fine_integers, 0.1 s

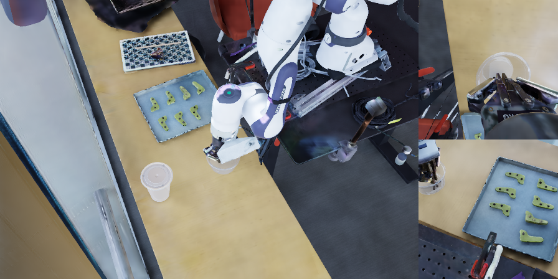R 517 158 22, 5 -3 -100, 99 10 5, 10. Camera 849 869 1241, -22 -54 -82, -93 38 0
51737,15840,2194,20693,22885,221,1030

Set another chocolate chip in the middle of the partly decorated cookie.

51822,15705,1777,20593,22950,269,1068
